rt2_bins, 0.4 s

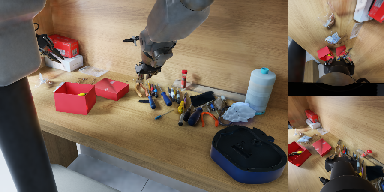R 400 -244 92, 52 42 -74, 68 -73 7, 20. L 297 80 149, 23 -73 -64, 93 -4 38, 20. Camera -392 -636 541, 77 38 -51, 44 -90 0

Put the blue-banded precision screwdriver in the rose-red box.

0 168 110 102 126 151 72 197 128 128 128 128 128 128 197
